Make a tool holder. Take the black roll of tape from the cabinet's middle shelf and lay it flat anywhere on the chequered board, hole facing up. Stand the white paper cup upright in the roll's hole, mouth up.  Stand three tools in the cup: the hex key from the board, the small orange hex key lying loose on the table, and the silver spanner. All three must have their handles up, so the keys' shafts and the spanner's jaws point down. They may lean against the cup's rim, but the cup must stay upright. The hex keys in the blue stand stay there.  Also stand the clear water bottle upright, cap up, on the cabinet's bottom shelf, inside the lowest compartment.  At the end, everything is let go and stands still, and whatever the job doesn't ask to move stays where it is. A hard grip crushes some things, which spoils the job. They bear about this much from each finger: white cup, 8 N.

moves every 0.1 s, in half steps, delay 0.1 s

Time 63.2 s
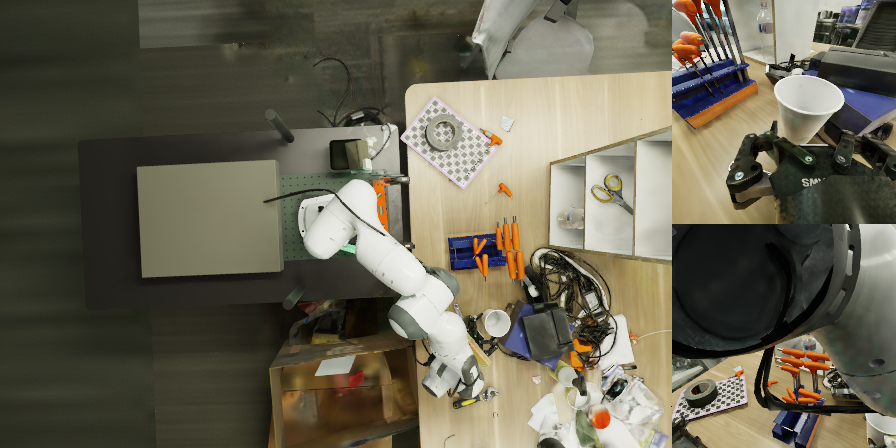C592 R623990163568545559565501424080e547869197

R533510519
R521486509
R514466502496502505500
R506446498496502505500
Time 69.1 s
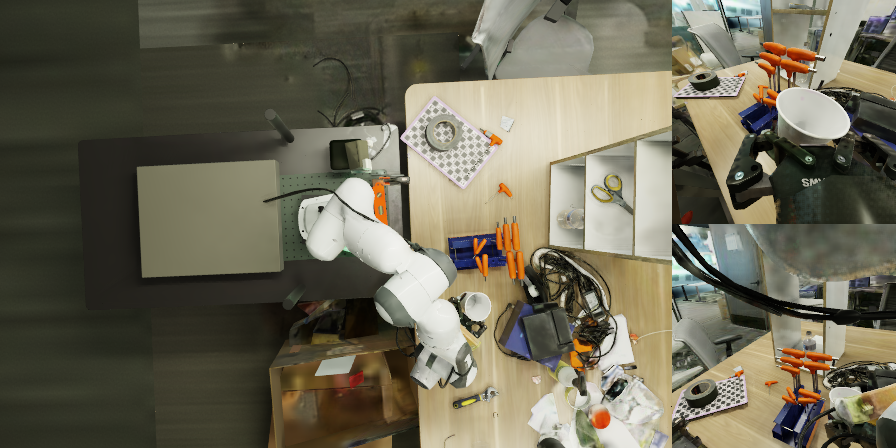C592 R600955189558546567576500435080e536830213

R439462587498486504500
R436462597498484504500
R447468581498488504500
R451470583498488504500
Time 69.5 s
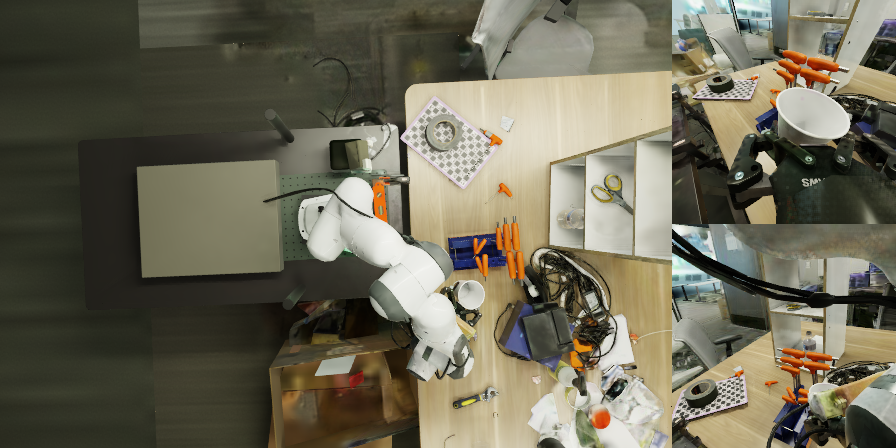C592 R594951201553545572581500441080e533823218

R455474588497486502500
R453476599497484502500
R460480582495488503500
R463482587495488503500
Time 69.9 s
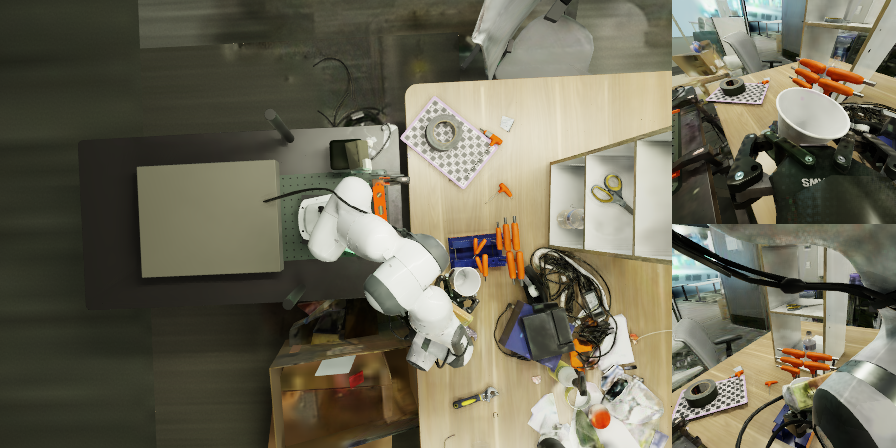C592 R590949211549545575584500446080e530819222

R466482590495486503500
R467484602497484502500
R471486584497486502500
R473488587497488502500
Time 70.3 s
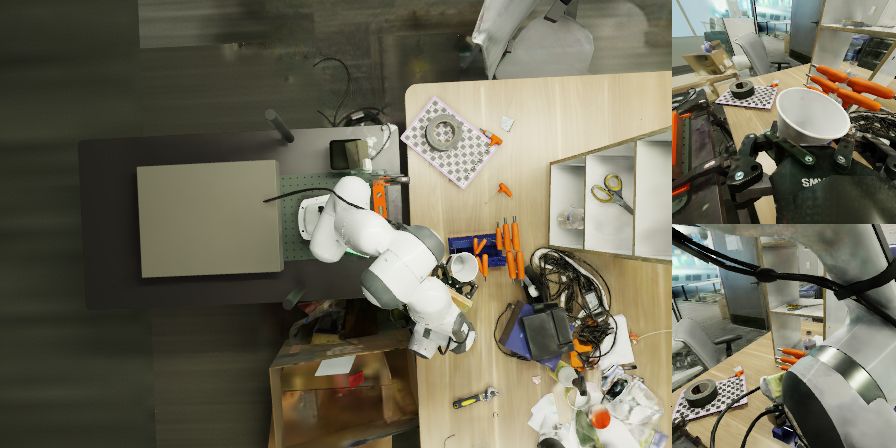C592 R588948223544545578587500451080e528816227

R476490591495488503500
R475492601497486502500
R478492584497490502500
R481492584497490502500
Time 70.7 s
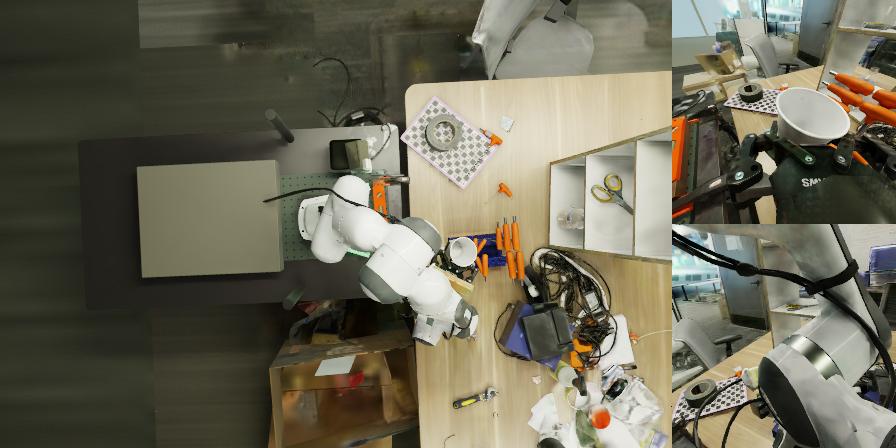C592 R587947237537545582591501458080e526814231

R485492586496492501500
R489492596497492500500
R490492580497494500500
R490494583497494500500
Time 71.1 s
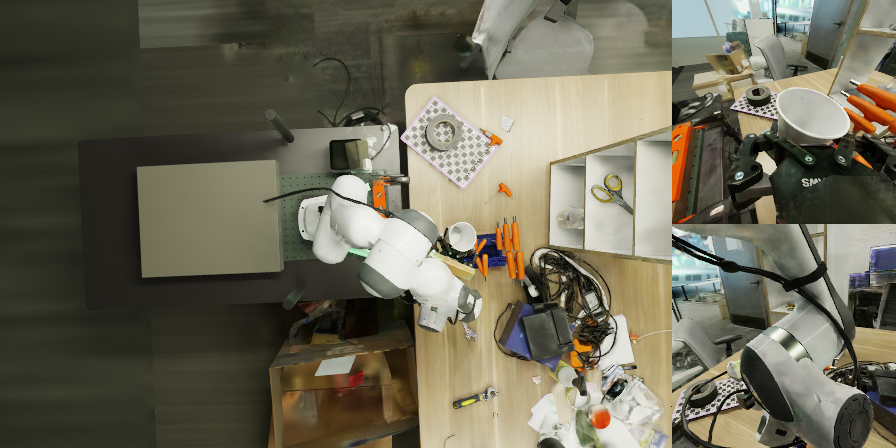C592 R586947247532544584593501463080e525812235

R489496586497494500500
R490496593497494500500
R488496577
R488498580496494501500
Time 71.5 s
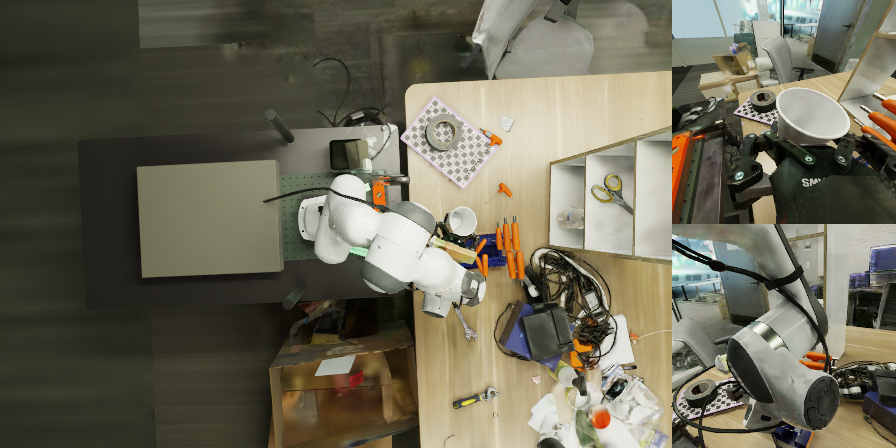C592 R586947260528544585595501468080e525811238

R490498583497494500500
R490498593497494500500
R488498577
R486500578497494502500
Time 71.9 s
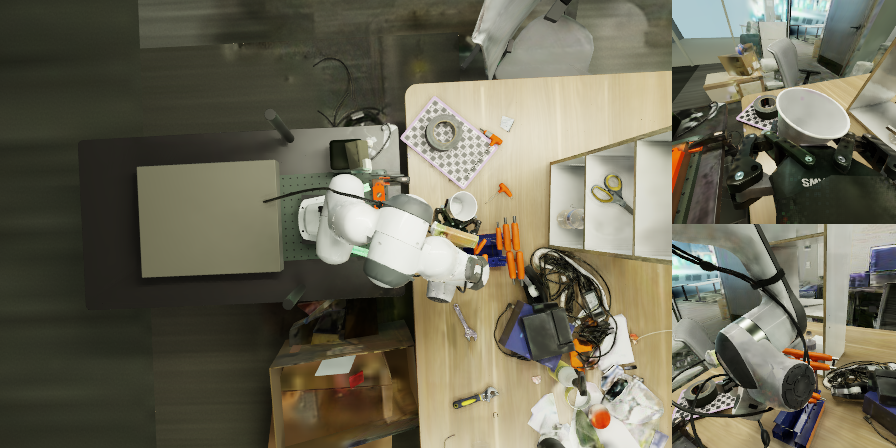C592 R586948272525543587596501472080e525811242

R488500580498494501500
R489502589497494500500
R487504572
R485506576496494501500
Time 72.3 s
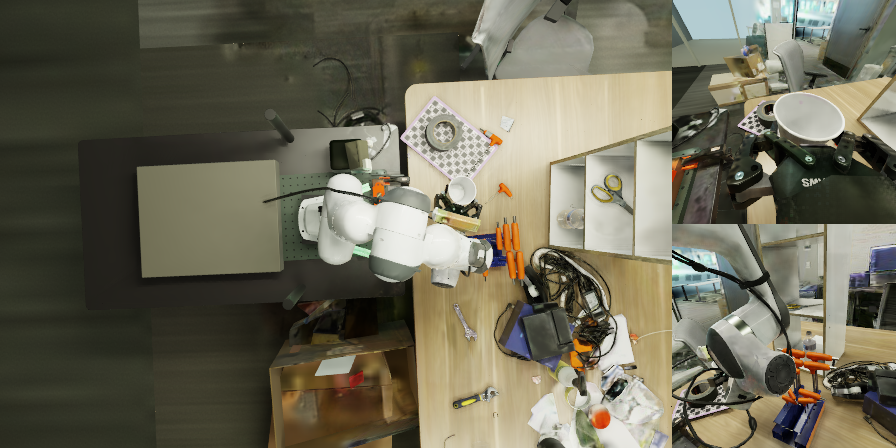C592 R587948284521543588597500477080e526811246

R485508579497494502500
R488510587498492501500
R488510570498494501500
R486516571496492501500
